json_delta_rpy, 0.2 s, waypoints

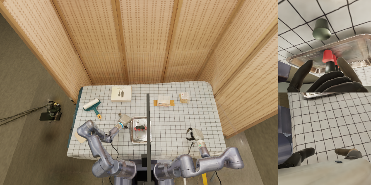R 277 -348 121, 13 63 -77, 98 -20 0, 42, tips -3 93 121, -16 127 141, -25 79 102, -36 78 79, -53 79 71. L 373 145 66, -25 -52 -82, 90 -44 0, 41, tips 35 90 118, 61 124 135, 54 76 86, 61 79 67, 72 81 52. Camera -83 13 1416, 50 3 -86, 3 -100 -2

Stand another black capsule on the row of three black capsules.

{"right": {"position": {"x": -0.1, "y": -0.3, "z": 0.0}, "grip": 0.46, "index": {"index_x": 0.0, "index_y": -0.2, "index_z": 0.0}, "middle": {"middle_x": 0.0, "middle_y": 0.0, "middle_z": -0.1}}, "left": {"position": {"x": 2.3, "y": 11.8, "z": -4.0}, "rotation": {"roll": 0.7, "pitch": -0.4, "yaw": -0.4}, "grip": 0.48, "thumb": {"thumb_x": -0.2, "thumb_y": 0.3, "thumb_z": -0.4}, "index": {"index_x": 0.0, "index_y": -0.6, "index_z": -0.1}}}
